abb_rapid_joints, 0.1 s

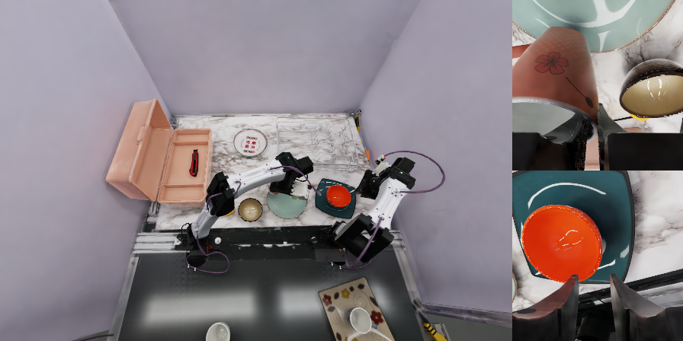R joints -43 64 57 -65 -17 -15, 174 -405 146, 42 2 -91, -38 -90 -20, 28. L joints -66 122 118 -84 -1 41, 196 -36 132, 4 0 -100, -96 27 -4, 9. Camera -167 41 950, 49 0 -87, -1 -100 0
T_ROB_R: MoveAbsJ [-43.1,63.7,57.3,-64.9,-17.4,-14.9], vmax, fine, tool0;
T_ROB_R: g_MoveTo 28.0;
T_ROB_L: MoveAbsJ [-65.7,122.4,117.6,-83.8,-1.2,40.8], vmax, fine, tool0;
T_ROB_L: g_MoveTo 9.3;

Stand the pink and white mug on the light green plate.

T_ROB_R: g_MoveTo 28.5;
T_ROB_L: MoveAbsJ [-67.4,122.4,120.7,-86.1,-1.1,56.1], vmax, fine, tool0;
T_ROB_L: g_MoveTo 0.0;
